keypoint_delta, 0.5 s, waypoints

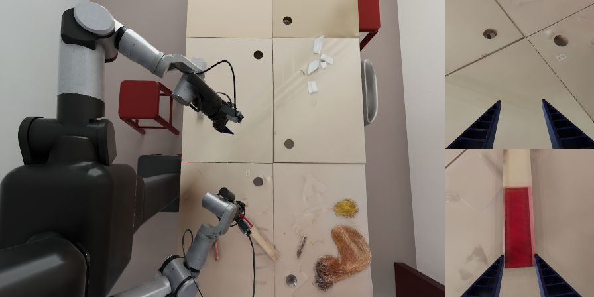R 74 881 -263, 36 85 -40, -74 -1 -68, 41. L 55 731 154, 62 68 -38, -52 0 -86, 55. Camera 914, 0 100 8, 100 0 0

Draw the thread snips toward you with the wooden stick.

R502451502487499488517500515 L500500500498500496502500504
